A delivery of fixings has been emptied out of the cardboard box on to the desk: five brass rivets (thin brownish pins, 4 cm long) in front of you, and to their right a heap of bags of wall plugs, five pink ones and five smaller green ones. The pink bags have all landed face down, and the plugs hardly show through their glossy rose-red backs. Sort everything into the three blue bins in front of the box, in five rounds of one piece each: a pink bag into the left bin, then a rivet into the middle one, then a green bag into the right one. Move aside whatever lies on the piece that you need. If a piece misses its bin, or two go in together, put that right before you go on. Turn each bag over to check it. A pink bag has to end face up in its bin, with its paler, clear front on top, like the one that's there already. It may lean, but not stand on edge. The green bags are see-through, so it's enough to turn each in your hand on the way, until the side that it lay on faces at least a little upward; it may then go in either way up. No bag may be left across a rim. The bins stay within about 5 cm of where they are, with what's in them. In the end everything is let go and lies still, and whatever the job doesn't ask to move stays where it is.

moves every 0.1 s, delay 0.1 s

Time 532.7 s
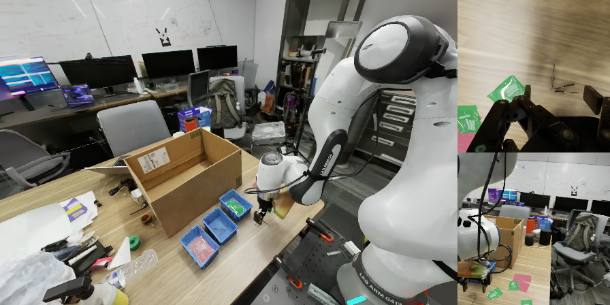C536 R530679359500600500433500425063e587519344

R503505498500500500460
R503507497499501500461
R502508496499501500471
R501510496499501500481
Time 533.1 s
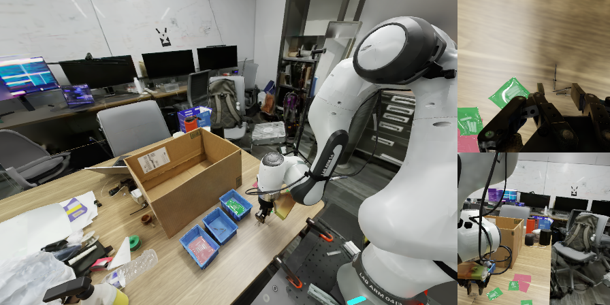C536 R531680359501600500433501426029e587520344

R500511497499501501490
R500511497
R499511498
R499512498
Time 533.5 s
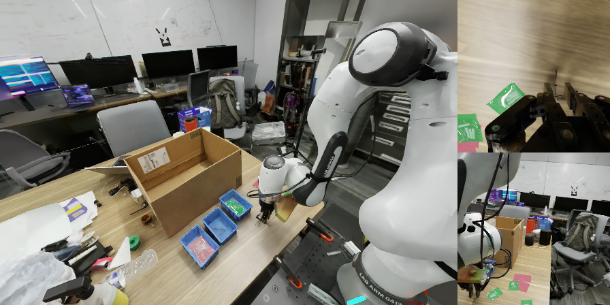C536 R532683358500600500432500426019e587522346

R498509499
R497508499
R497507499
R498506500
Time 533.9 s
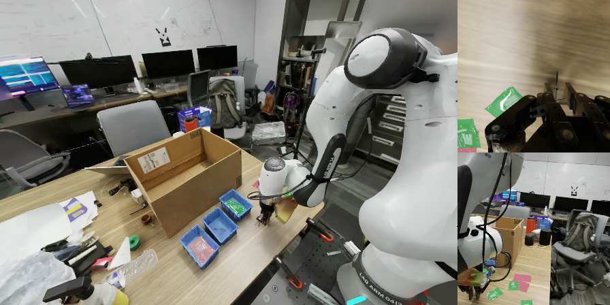C536 R532685358500600500432500426019e587523348

R498506499
R498505500
R498505499
R498504499
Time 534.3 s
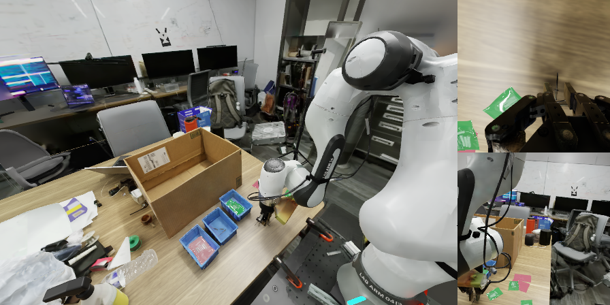C536 R532686358500600500432500426019e587524349

R498503499
R499502500
hold
hold
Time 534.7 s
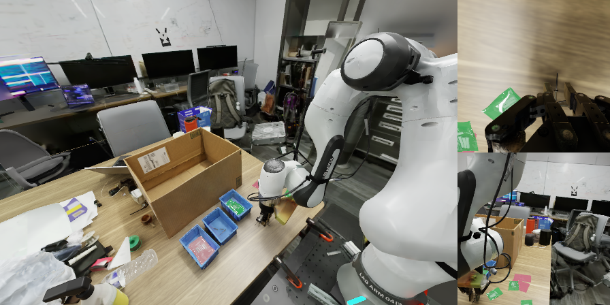C536 R532686358500600500432500427019e586525349

hold
hold
hold
hold
R500500500500500500480
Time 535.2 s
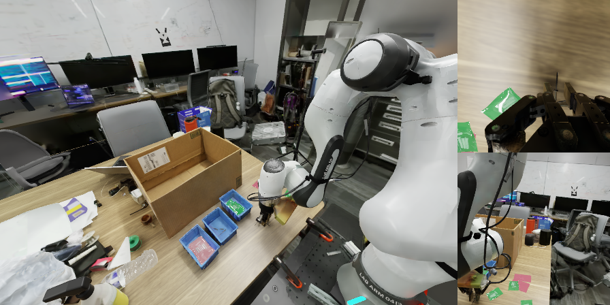C536 R532686358500600500432500427018e586525349

R500499500500500500480
R500499499500500500482
R501499499500500499492
R500492499
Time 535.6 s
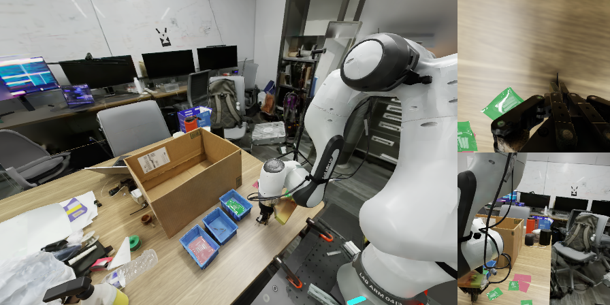C536 R531686358500600499432499427003e586525349

R499485499
R497468499499500500500
R497452499498500501497
R500442498497500502497
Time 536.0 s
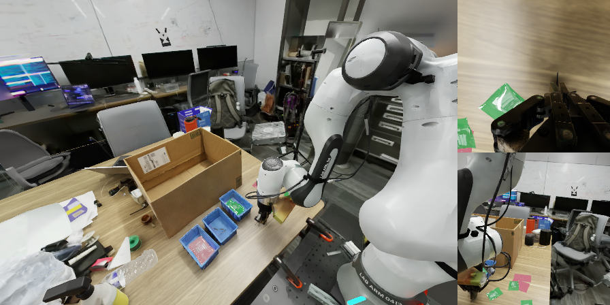C536 R527680358497600496431495428003e589520345

R506439497497500501497
R509445495496499501497
R510453493496499500497
R494467489493500500497
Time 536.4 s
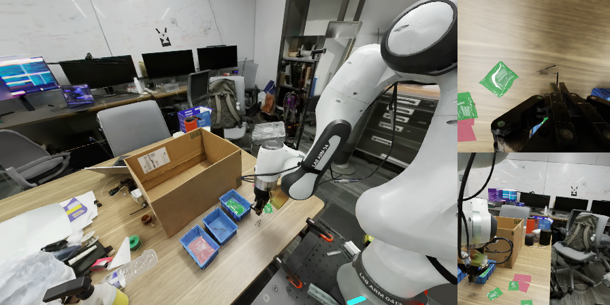C536 R523665359491599492430488429003e594513336

R476477486491501501497
R455488483492502500497
R438494483494502499497
R432498484499503496497e453509512
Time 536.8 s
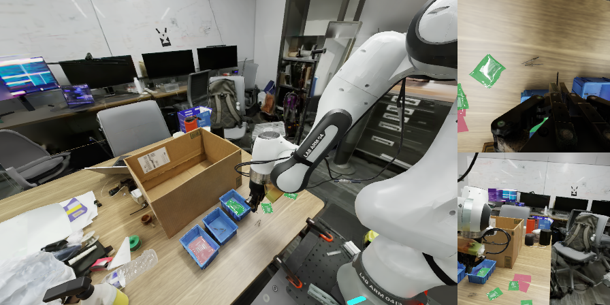C536 R513659356488599488430483431003e592512334

R433501486503504493497e442508505
R434503489507504490497
R435503492509504489497
R446515497509503490497
